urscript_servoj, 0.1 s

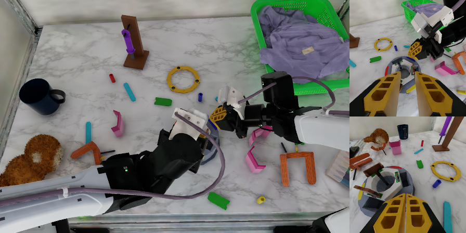R joints 19 96 39 11 -50 -36, 305 -71 71, 20 86 -46, 97 -24 -3, 0. L joints -65 81 45 -1 -30 -22, 233 -16 142, 72 -44 -54, -50 -87 3, 25. Camera -4 8 696, 45 4 -89, -1 -100 -5
servoj([0.3316, 1.6828, 0.6893, 0.1973, -0.8748, -0.6366]) # right
rq_move(255) # right
servoj([-1.1358, 1.4093, 0.7793, -0.0168, -0.5164, -0.3811]) # left
rq_move(187) # left

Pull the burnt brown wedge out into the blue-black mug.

servoj([0.3368, 1.6925, 0.6830, 0.2423, -0.9210, -0.6685]) # right
servoj([-1.1739, 1.5254, 0.8562, -0.0209, -0.5668, -0.4111]) # left
rq_move(196) # left
